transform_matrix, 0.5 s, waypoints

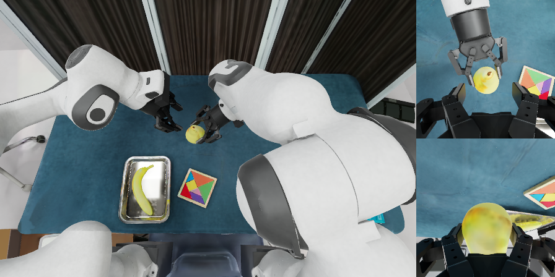R 460 44 118, -25 69 -68, -94 -35 -1, 62. L 452 96 247, 3 -53 -85, -100 -7 0, 65. Camera 104 -12 877, 40 1 -92, 3 -100 0
right matrix: 0.241 -0.938 -0.251 0.460 -0.635 -0.348 0.689 0.044 -0.734 -0.007 -0.680 0.118; gripper: 0.062
left matrix: 0.058 -0.998 0.034 0.452 -0.843 -0.068 -0.533 0.096 0.534 0.002 -0.846 0.247; gripper: 0.065

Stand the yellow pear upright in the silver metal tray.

right matrix: 0.212 -0.946 -0.245 0.457 -0.634 -0.324 0.702 0.049 -0.743 0.007 -0.669 0.135; gripper: 0.022
